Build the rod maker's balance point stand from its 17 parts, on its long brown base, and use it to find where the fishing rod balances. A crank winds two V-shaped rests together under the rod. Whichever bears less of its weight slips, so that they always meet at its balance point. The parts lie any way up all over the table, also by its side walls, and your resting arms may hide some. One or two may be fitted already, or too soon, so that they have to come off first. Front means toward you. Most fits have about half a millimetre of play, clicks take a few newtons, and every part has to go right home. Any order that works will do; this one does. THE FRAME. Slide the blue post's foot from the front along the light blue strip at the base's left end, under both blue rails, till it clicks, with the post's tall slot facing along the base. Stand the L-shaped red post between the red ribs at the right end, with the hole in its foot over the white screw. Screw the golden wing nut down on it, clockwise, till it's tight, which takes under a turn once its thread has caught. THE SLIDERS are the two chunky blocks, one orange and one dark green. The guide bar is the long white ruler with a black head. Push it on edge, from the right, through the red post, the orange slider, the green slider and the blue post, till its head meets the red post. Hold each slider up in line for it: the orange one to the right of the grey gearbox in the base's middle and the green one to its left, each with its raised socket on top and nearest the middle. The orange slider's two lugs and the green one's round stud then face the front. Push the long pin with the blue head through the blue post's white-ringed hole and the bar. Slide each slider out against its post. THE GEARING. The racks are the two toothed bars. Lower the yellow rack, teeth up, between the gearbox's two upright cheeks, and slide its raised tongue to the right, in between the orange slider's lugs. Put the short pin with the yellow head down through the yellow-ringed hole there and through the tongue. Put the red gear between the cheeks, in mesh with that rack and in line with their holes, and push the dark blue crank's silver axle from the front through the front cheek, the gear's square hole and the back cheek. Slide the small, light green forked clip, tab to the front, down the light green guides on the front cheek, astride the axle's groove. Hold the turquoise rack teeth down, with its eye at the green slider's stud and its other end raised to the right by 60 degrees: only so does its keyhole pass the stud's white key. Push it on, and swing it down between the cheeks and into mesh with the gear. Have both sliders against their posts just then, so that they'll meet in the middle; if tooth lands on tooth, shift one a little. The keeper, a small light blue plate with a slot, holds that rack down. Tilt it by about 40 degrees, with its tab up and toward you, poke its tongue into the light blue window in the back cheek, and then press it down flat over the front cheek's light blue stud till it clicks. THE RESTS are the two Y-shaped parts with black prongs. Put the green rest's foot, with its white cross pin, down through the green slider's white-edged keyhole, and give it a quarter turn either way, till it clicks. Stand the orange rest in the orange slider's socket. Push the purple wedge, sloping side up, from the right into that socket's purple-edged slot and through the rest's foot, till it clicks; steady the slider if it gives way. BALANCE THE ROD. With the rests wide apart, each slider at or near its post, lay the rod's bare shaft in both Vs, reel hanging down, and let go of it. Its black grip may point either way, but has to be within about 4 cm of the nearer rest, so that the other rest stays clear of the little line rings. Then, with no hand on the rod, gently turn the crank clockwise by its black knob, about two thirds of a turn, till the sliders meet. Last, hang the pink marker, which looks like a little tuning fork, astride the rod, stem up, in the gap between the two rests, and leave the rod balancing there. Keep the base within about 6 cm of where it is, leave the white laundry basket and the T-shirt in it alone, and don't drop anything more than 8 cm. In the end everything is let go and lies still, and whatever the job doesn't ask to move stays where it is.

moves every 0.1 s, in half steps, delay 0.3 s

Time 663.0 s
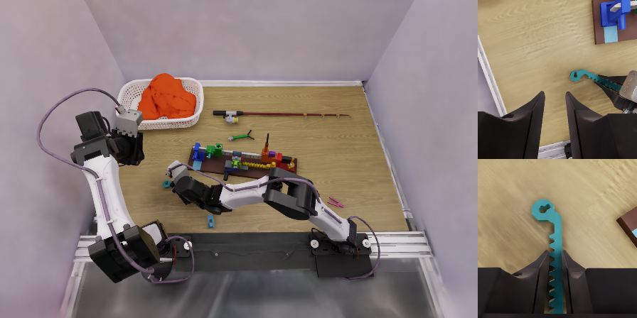C561 R445732346432549555564501577015 L422685356517576563597500474026

R504504499
R503504498
R503504498
R504504499
R504504499
R504504499
R503504498
R504504499
R504504499
R504504499
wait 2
R502494499
R502484499
R502478499
R502470499
R503470500
R503470500
R500470500
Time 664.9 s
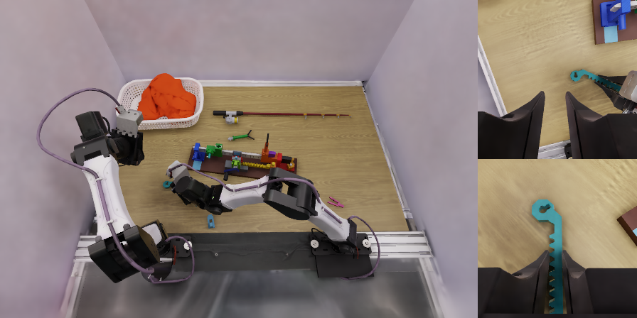C561 R445732346433550554563501577015 L422685356517576563597500474026

R499470498
R498470501
R498470501
R497472502
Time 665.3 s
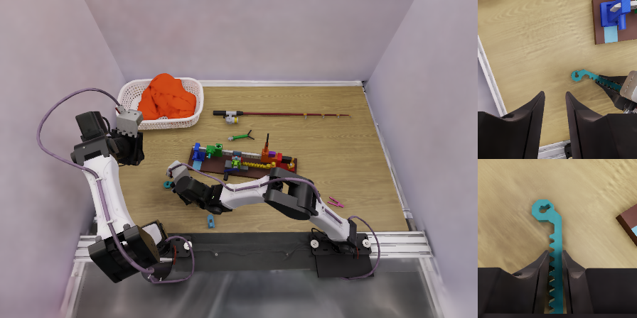C561 R446732345433551554563501577015 L422685356517576563597500474026

R494474502
R490476503502500506490
R488476504503500508490
R488478504503500508490
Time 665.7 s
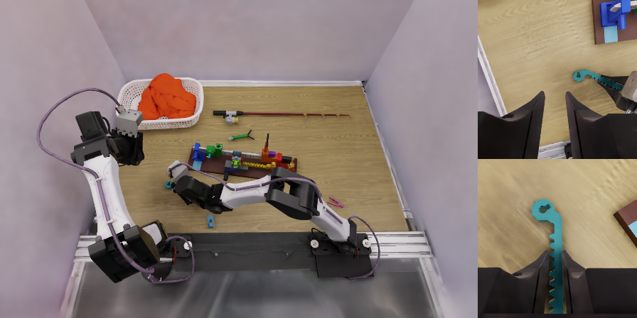C561 R447731345435553554563499577015 L422685356517576563597500474026

R491482504502500506490
R491486504502500506490
R492492503
R494494502
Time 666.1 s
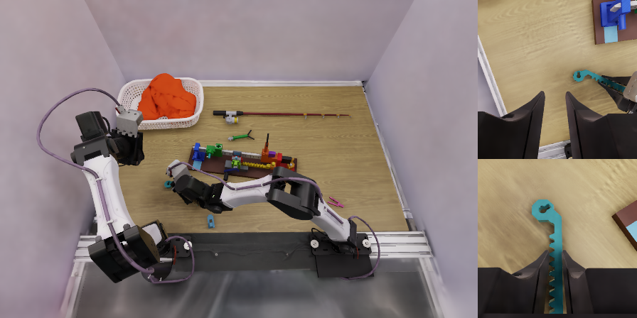C561 R446730345434552554563500577015 L422685356517576563597500474026

R496496501
hold
hold
hold
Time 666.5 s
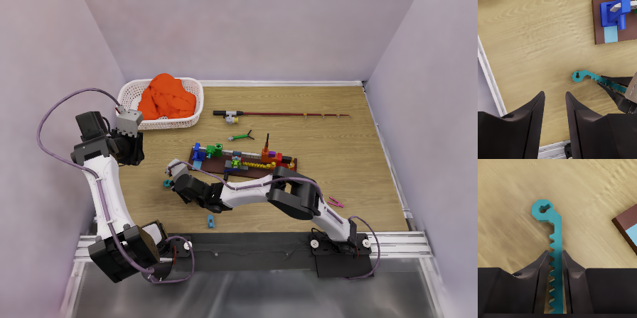C561 R446728345433551554563501577015 L422685356517576563597500474026

hold
R502504499
R502504499
R502504499
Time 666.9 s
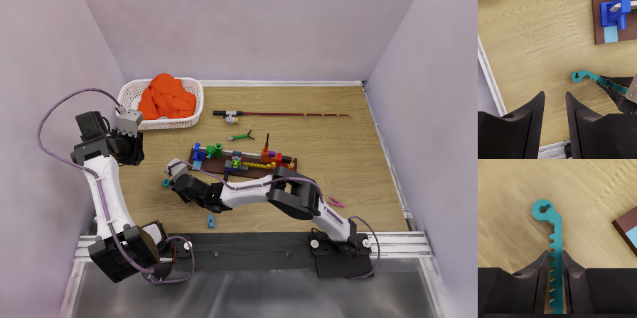C561 R445728346432550555563501577015 L422685356517576563597500474026

R503504500
R502504499
R505490497502500496490
R508474494503498493490
R523458488512492482490
R537444483518488470490
R550446477525482460490
R558460468528480453490
R564480466530478449490
